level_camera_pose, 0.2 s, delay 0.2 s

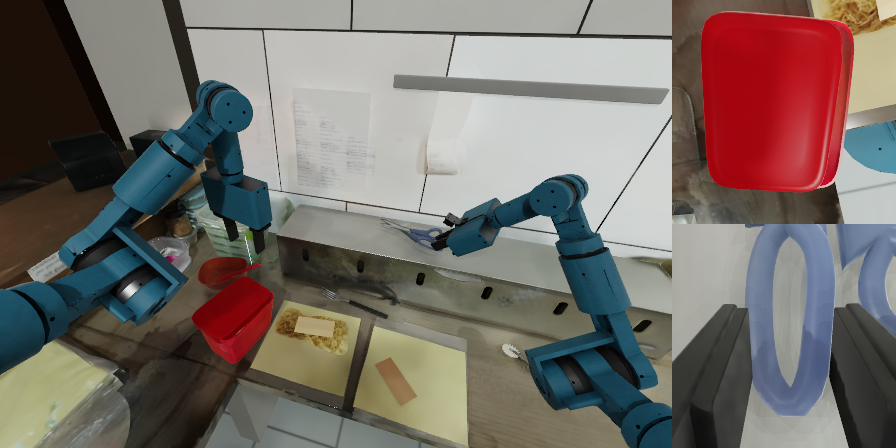R 271 474 585, -47 76 44, 60 -9 80, 23. L -197 408 505, -1 100 1, 86 1 -51, 72. Base. Camera 689, 0 58 81, 100 -1 0
R568619396453576544560491580023 L451602376499600501586501449072 B500500500

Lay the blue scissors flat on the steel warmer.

R568619397453576544560491580000
